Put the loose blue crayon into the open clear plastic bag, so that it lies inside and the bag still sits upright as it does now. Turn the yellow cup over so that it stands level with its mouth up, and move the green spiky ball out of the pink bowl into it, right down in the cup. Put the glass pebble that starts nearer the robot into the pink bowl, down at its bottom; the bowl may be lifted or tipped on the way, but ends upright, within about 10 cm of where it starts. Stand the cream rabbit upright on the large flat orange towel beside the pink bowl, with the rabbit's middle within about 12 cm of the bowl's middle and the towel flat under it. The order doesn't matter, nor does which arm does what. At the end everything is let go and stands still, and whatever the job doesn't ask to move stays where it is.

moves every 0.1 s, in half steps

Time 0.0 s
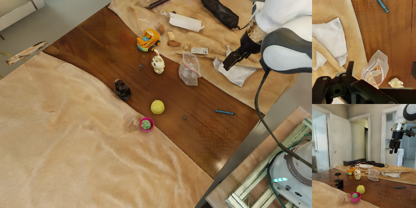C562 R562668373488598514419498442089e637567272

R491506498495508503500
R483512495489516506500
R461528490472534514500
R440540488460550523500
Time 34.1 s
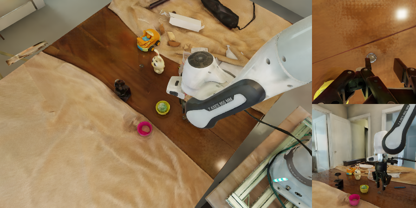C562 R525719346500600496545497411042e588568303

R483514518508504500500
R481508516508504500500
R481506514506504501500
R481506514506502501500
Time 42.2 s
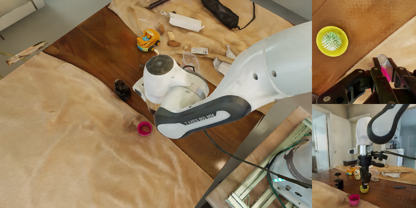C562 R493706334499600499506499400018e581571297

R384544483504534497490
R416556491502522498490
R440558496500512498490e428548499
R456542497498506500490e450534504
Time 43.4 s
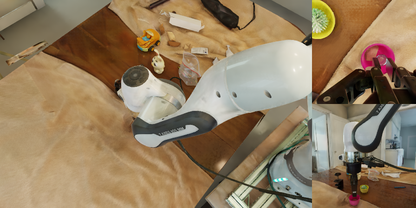C562 R481714332501600500493500400018e569578295

R494504501
hold
hold
R502496500
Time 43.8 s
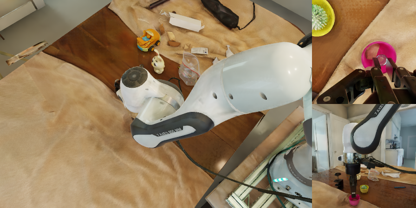C562 R480715332500600500493500400018e568579295

R504496499
R504496499
R504496499
R504496499
R504496499
R504496499
R504496499
R504496499
R504496499
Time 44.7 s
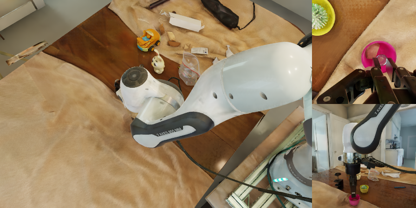C562 R480714332500600500494500400018e568579295

R504498499
R506498499
R506500499
R506500499
R504500499
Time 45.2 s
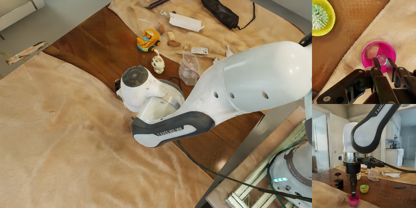C562 R480714332500600500494500400018e568579295

R504504499
R502508502
R503516504
R501524504
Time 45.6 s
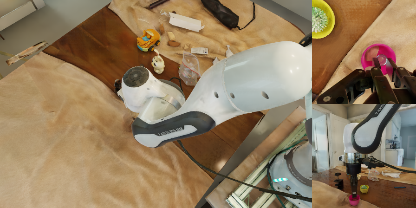C562 R481715332500600500494500400018e568579295

R499526504
R497528505
R493524506
R491522504
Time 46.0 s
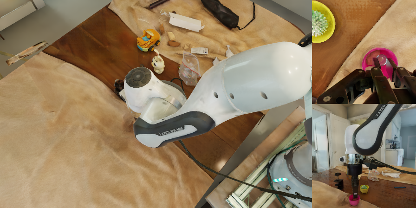C562 R483716333500600499493499400018e568579295

R489518504502500500514
R488516502502500500507
R488516502502500500507
R488516502
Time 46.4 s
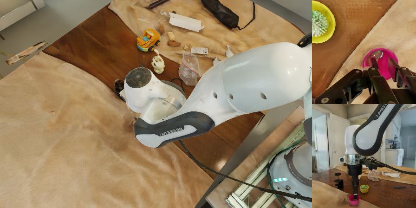C562 R483717333500600500494500400025e568579295

R488514502
R488512502
R488506502
R490502502
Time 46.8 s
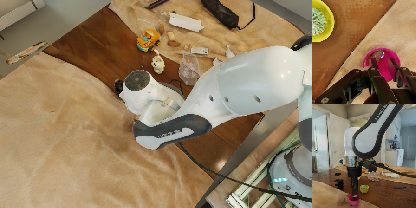C562 R482719333501600500494500400025e566580295

R494498501
R498496500
hold
R502498498
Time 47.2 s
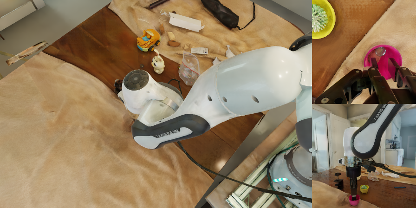C562 R481719333500600501494501400025e566581295

R504498497
R504498497
R504498497
R504498497
R504498497
R504498497
R504498497
R504498499
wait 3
R504484499
R506472501
R533450510499502494500
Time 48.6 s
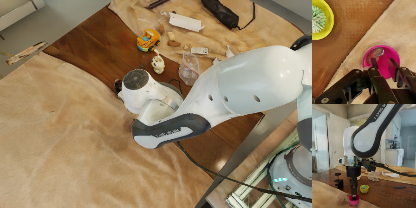C562 R481717333501600499493500400025e567580295

R559432518500502488500
R609434532500502480505
R647446541501504473505
R678468542499504467500
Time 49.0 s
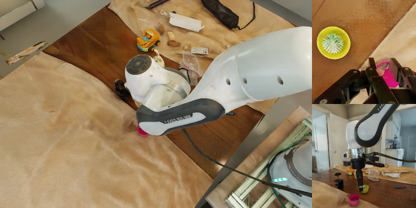C562 R494709338512599497491498400030e574575297

R691484542499504465500
R695496541499504464500
R693504541498504462500
R691506544498506462500
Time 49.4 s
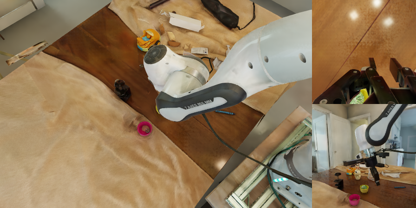C562 R522709345531595494487498401030e581571300

R688506547499506464500
R681508546499504465500
R677512545499504467500
R644528535499502474500
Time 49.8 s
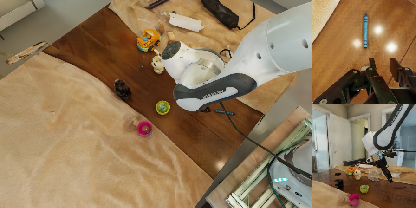C562 R548711352548587491482499402030e584570303

R616542527498500480500e493508524
R573546517500496488500e484512520
R542546516501494494500
R517536515504492497500
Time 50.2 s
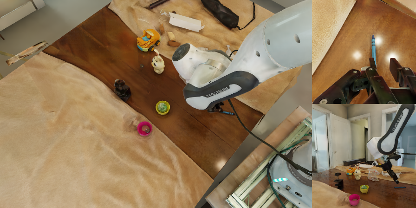C562 R560716353554584487479498402030e583571306

R507526513504492499500
R503518514504492501500
R501514514502492502500
R503512514502494502500
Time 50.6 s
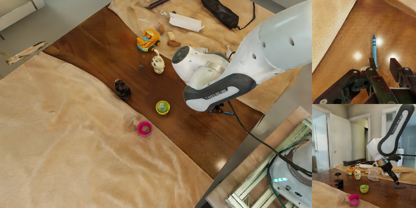C562 R560717353554583488480499402030e581572306

R503510514502494502500
R505510513502494502500
R504508509
R503504504
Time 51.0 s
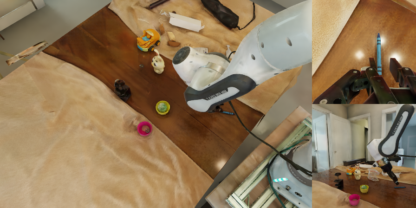C562 R560718355554584490482500402030e581572307

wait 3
R500502498
R500504498
R502510498
R504514497500502500500
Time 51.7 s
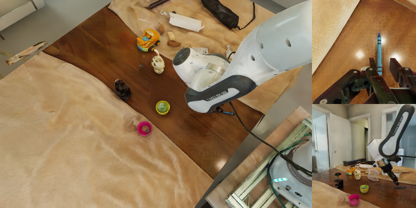C562 R561719355554584491483500401030e581572307

R504516499
R502518498
R502520498
R499520496
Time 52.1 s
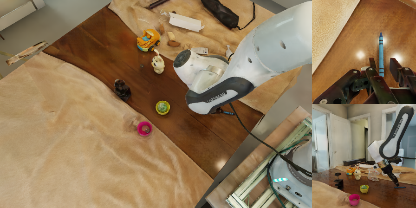C562 R561721355554584491483501401030e579573307

R499520496
R497520495
R497516495498506500500
R494514493498506500500
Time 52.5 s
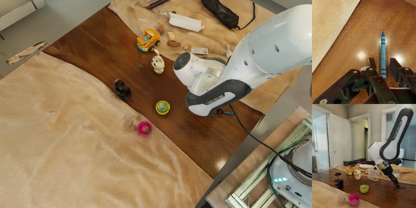C562 R562723356555583492484501401030e577574307

R494512493498506502500
R492512493498506502500
R492510493498506502500
R492510491496506503500
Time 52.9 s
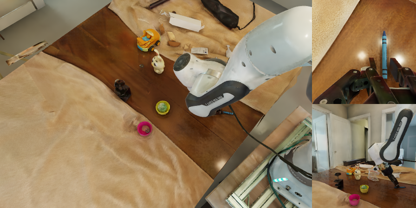C562 R562725356555583493484502401030e576575307

R492512491496506503500
R492512491496506503500
R492512493496506503500
R492510493498506500500
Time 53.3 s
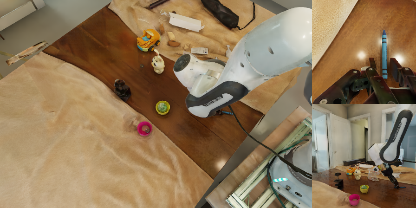C562 R562726356555583492484501401030e576575307

R492510493498506500500
R491508494498506502500
R500500500500500500500
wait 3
R500500498
R499500496
R498500492
R498498490
R498498490
R498498492
R500498492500502500470
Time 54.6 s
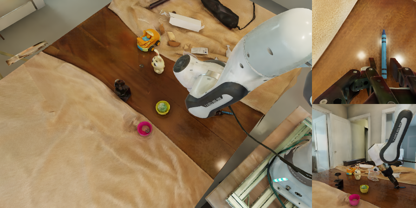C562 R562726355555583493485501401029e575575307

R500498492500502500470
R501498494500502500474
R501498494500502500484
R501498496500502500493
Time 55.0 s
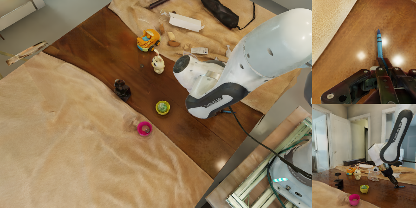C562 R562726355555583493485501401007e576575307

R499498496500502500494
R499498496500502500494
R499498496
R499498496
R499498496
R499498496
R500486498
R500472500
R495438513505510505494
R489406525508518509494
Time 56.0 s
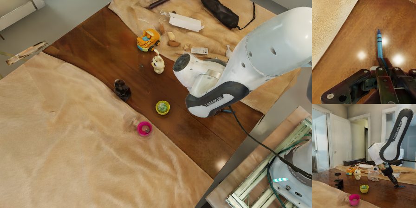C562 R562723356554584492483502402007e578574307

R472376553518538519494
R459358576526552527494
R447358599532566534494
R441364610534574538494
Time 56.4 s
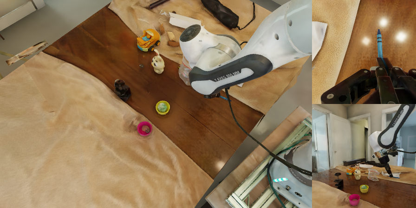C562 R555707367539592491457510410007e592568308

R438378621536580537494
R433392630539584539494
R426408636541586538494
R421420639541586540494
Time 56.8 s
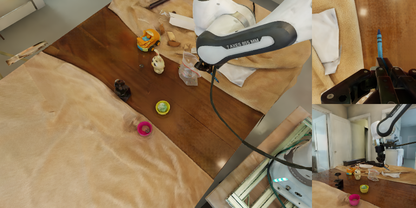C562 R545691385517599499422513439007e602565309

R418438638539584539494
R419452640536580537494
R432484625528566529494
R444512612525554521494
